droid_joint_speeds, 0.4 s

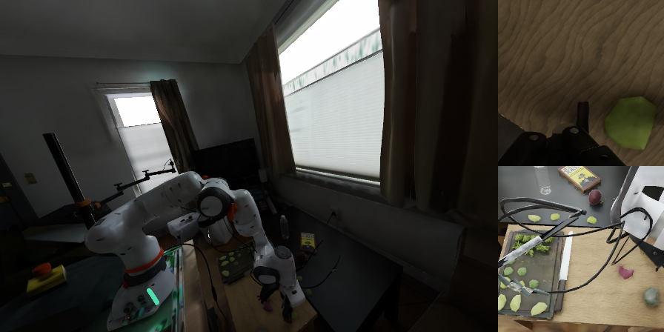R joints -17 72 -2 -101 14 171 21, 500 -203 42, -2 0 -100, 80 60 -2, 55. Camera 255 -620 885, 37 90 -22, 89 -41 -18

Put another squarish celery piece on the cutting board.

[-0.01, 0.00, 0.00, -0.01, -0.01, 0.01, 0.00, 0.36]
